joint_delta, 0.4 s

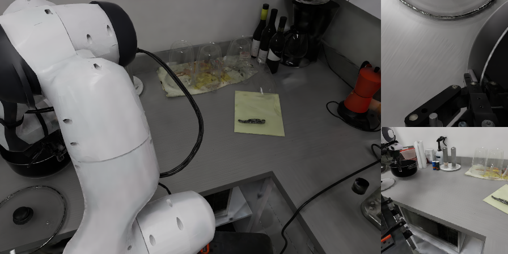R joints 28 23 15 -129 -11 152 84, 389 386 106, 0 4 -100, 52 85 3, 5. Camera -176 -84 874, 69 2 -73, 3 -100 0

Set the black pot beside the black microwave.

R518539475520468536520495
